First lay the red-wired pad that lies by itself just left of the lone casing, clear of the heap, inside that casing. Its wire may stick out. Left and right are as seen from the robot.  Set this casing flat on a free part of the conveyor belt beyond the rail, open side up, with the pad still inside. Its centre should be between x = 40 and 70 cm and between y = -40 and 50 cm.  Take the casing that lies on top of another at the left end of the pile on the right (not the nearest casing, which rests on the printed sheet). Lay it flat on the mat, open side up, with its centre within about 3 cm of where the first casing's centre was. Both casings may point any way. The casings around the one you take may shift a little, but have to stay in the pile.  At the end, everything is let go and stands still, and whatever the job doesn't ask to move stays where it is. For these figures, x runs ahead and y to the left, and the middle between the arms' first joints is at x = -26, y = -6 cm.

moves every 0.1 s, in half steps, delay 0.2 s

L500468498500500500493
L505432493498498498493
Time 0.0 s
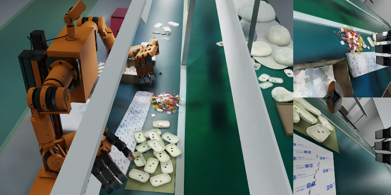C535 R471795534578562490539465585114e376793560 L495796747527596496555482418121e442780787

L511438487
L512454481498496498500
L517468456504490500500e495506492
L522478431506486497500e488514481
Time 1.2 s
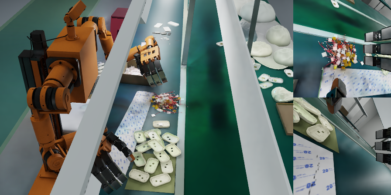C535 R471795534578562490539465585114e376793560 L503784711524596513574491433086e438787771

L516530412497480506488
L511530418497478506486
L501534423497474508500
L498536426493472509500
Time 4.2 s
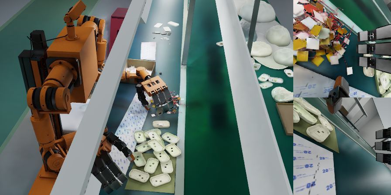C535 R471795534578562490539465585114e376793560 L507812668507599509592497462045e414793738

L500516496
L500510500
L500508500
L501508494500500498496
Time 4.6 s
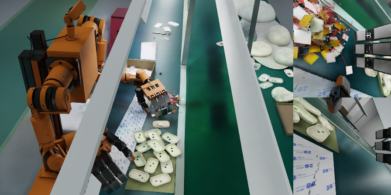C535 R471795534578562490539465585114e376793560 L506816666507599510592497461046e413792737

L501506488500500496500
L500506484497500494496
L500508484497500494495
L501506490498500496496
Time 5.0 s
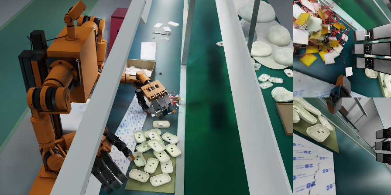C535 R471795534578562490539465585114e376793560 L507817664510599509592494461034e413792735

L500500500500500500495
L500500500500500500500
L504504500
hold
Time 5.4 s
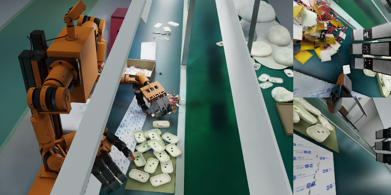C535 R471795534578562490539465585114e376793560 L506817663512599508592493461031e412792735

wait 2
L499500494
L499502490
L502504496
L500504500
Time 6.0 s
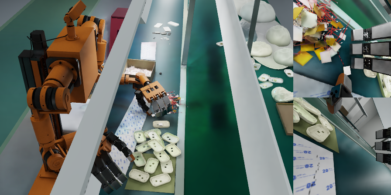C535 R471795534578562490539465585114e376793560 L507817662512599508592492461031e413792735

L500504500500500500495
L500504500500500500495
Le500502514
Le500502514
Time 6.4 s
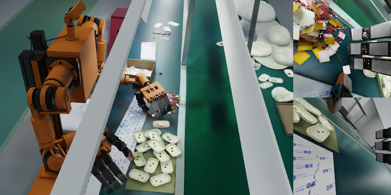C535 R471795534578562490539465585114e376793560 L507818662512599508592492461026e413792734

L502498502
L500496500
L500490500
L500484500
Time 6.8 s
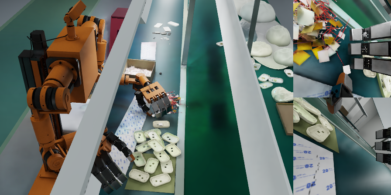C535 R471795534578562490539465585114e376793560 L507818662512599508592492461025e413792735

L500478500
L500474500
L500478500
L500484500
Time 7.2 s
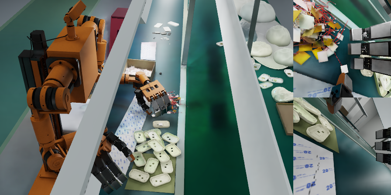C535 R471795534578562490539465585114e376793560 L506814662512599508592492461025e413792735

L500494500
hold
hold
hold
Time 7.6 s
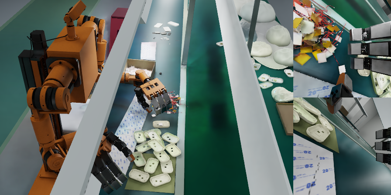C535 R471795534578562490539465585114e376793560 L507812662512599508592492461025e413792736

L499498506498500502510
L498500514498498504510
L498500522498498504515
L499500526499500506516
L498502522501500506511
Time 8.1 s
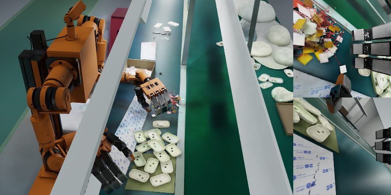C535 R471795534578562490539465585114e376793560 L507811665510599508592494462047e413793737

L498500518500500504509
L499500510
hold
hold
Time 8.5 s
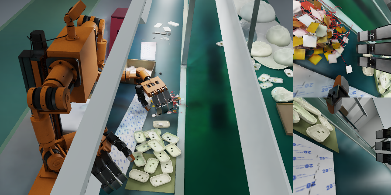C535 R471795534578562490539465585114e376793560 L506812669506600508592498462058e414793740

hold
L503508490502502500493
L506516481504502498493
L505516487
L502514496
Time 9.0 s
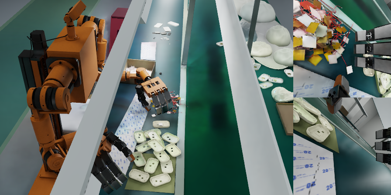C535 R471795534578562490539465585114e376793560 L506813668507599509592497461050e414793740

L500510500
L500506500
L499506494500500498495
L499506490498500496495
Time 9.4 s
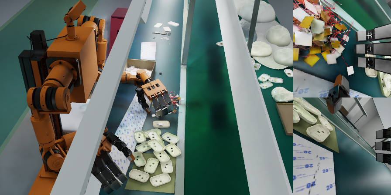C535 R471795534578562490539465585114e376793560 L507816666507599509592497461050e414793739

L499506490498500496496
L501504488
L501506488498500496500
L499508488
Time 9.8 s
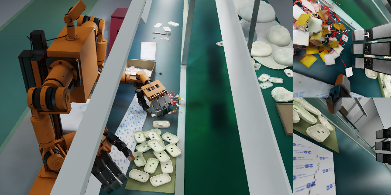C535 R471795534578562490539465585114e376793560 L507817665510599508592494461038e414793738

L499506492500500498492
L500506498500500498492
L500504500500500500496
L500504500500500500495
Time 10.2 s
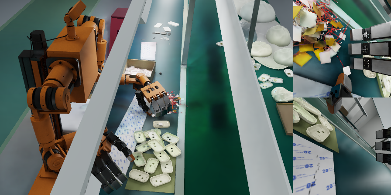C535 R471795534578562490539465585114e376793560 L507817663512599507592492461029e413792736

hold
hold
L500498500
L500494500
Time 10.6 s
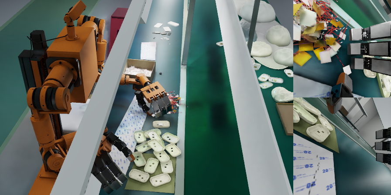C535 R471795534578562490539465585114e376793560 L507818662512599506592491461024e413792736

L500492496
L499492492
L496494482
L495496476
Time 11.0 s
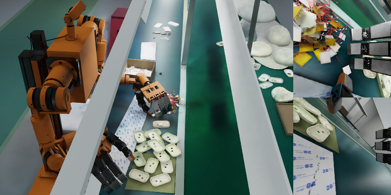C535 R471795534578562490539465585114e376793560 L507817662512599507592491461025e413792736

L495490476e498500502
L496486478e499500506
L496482486
L497480492
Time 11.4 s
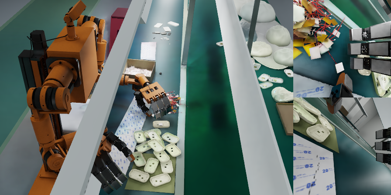C535 R471795534578562490539465585114e376793560 L506815657512599507592492461025e412792735

L500484496
L500490500
L500494500
hold
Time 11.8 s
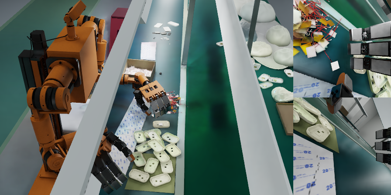C535 R471795534578562490539465585114e376793560 L505812656512599507592492461025e412792735

hold
hold
L502494520500502504514
L503488542501506506514
L504484556503508506519
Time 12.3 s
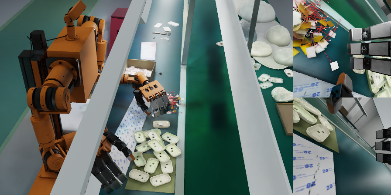C535 R471795534578562490539465585114e376793560 L505811656511599507592493460030e413792736

L507482562503508506518
L504494538500506504506
L504506516
L501518506
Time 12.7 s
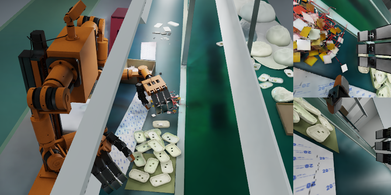C535 R471795534578562490539465585114e376793560 L506808667507599508590497456057e419793743

L498526502
L498518500
L500504498
hold
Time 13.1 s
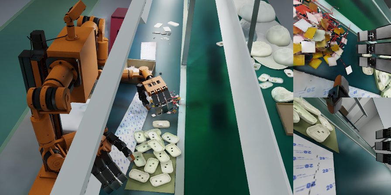C535 R471795534578562490539465585114e376793560 L507812669507599508590498455058e419793744

hold
L501508490502502500492
L504516479504502498492
L502516486
L500514496
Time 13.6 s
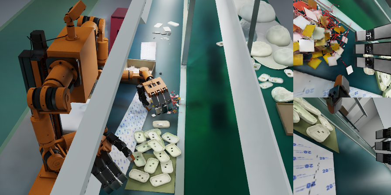C535 R471795534578562490539465585114e376793560 L507813668507599508589498455048e419793744

L500510500
L500508500
L499506494500500498496
L499506488498500496500
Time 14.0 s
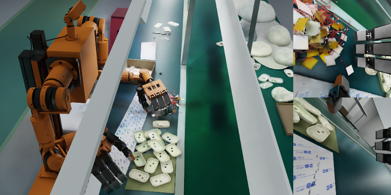C535 R471795534578562490539465585114e376793560 L507816666508599509589497454049e419793742

L499506488498500496496
L499506488498500496495
L499506488498500496496
L499506488498500496495
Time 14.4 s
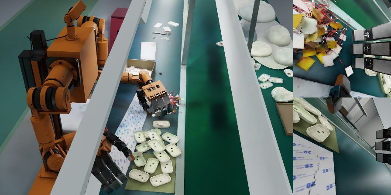C535 R471795534578562490539465585114e376793560 L507817664511599508589494455038e419793741

L499506494500500498496
L498506498500500500494
L500506500500500500496
L500504500500500500495
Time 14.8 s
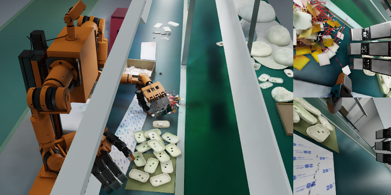C535 R471795534578562490539465585114e376793560 L507817662512599506589492455028e418793740

L500502500500500500505
hold
hold
hold
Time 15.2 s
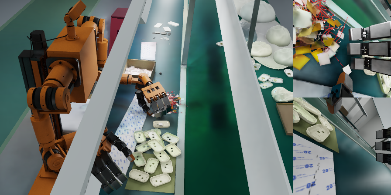C535 R471795534578562490539465585114e376793560 L507818662512599506589492455023e418793740

hold
L502498500
L502494500502500498500
L500494496
L497496490
L494496483
L493496477
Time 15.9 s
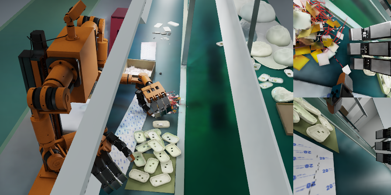C535 R471795534578562490539465585114e376793560 L507817662513599507589491455023e418793739

L493492475
L493486477
L496482484
L497480490
